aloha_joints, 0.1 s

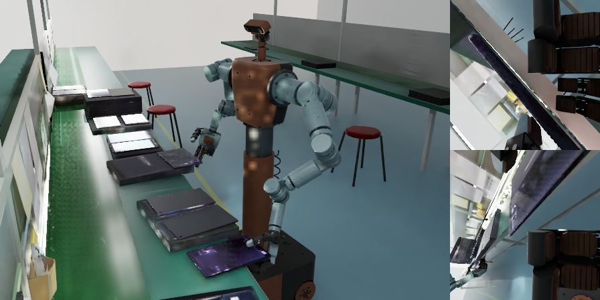R joints 77 -78 20 126 -28 -116 11, 201 -300 56, 78 63 -7, 11 -2 99, 142, tips -79 -43 124, -124 -202 94, -98 -214 90, -14 -82 62, 5 -92 52. L joints -116 -40 -23 78 4 -55 -41, 459 584 1, 86 -40 32, 43 20 -88, 42, tips -74 77 106, -77 127 112, -55 142 112, -12 83 63, 8 92 53. Torso joints 137. Base. Camera 1183 1665 858, -48 -81 -34, -86 51 0
[-2.032, -0.699, -0.397, 1.366, 0.068, -0.956, -0.715, 0.28, -0.074, 0.077, 0.106, -0.077, 0.127, 0.112, -0.055, 0.142, 0.112, -0.012, 0.083, 0.063, 0.008, 0.092, 0.053, 1.340, -1.354, 0.347, 2.200, -0.486, -2.033, 0.193, 0.98, -0.079, -0.043, 0.124, -0.124, -0.202, 0.094, -0.098, -0.214, 0.090, -0.014, -0.082, 0.062, 0.005, -0.092, 0.052, 0.137, 0.000, 0.000, 0.000]

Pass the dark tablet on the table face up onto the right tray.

[-2.033, -0.699, -0.397, 1.366, 0.068, -0.955, -0.714, 0.30, -0.074, 0.078, 0.105, -0.077, 0.127, 0.112, -0.055, 0.141, 0.112, -0.012, 0.083, 0.062, 0.008, 0.092, 0.053, 1.395, -1.246, 0.649, 2.413, -0.064, -2.021, -0.097, 1.00, -0.079, -0.043, 0.124, -0.124, -0.201, 0.094, -0.098, -0.213, 0.090, -0.014, -0.082, 0.062, 0.005, -0.092, 0.052, 0.137, 0.000, 0.000, 0.000]
